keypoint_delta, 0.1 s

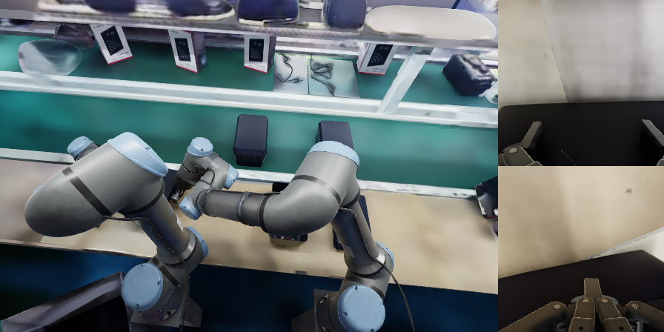R -277 950 488, -42 88 -20, -22 -32 -92, 0. L -435 966 521, 36 93 -8, 22 0 98, 88. Camera 1022, 1 82 57, 100 -2 0

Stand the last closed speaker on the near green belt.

R498480500498500501498500501 L501482501502499499502499499
